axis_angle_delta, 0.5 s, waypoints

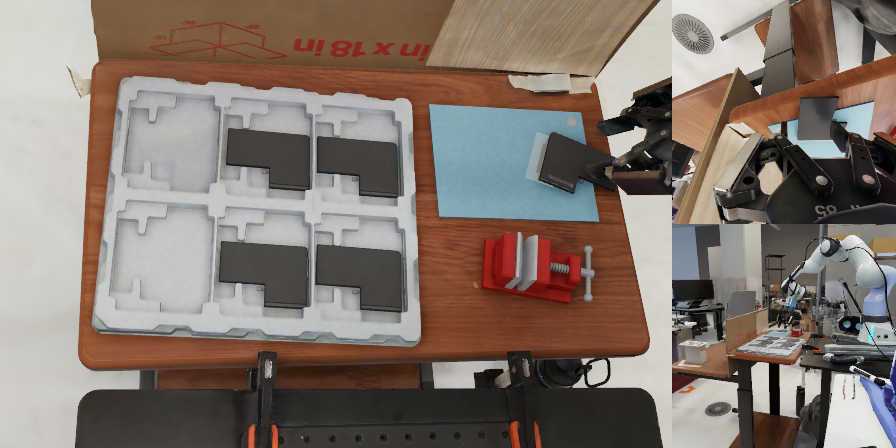R 583 -287 28, 22 47 -86, -91 42 -1, 57. Camera 148 200 851, 38 -19 -91, -9 -98 16

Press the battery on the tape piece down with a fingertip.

position: -1.1 0.2 -0.5; rotation: 0.38 -0.05 0.92 2.2; gripper: 5.7
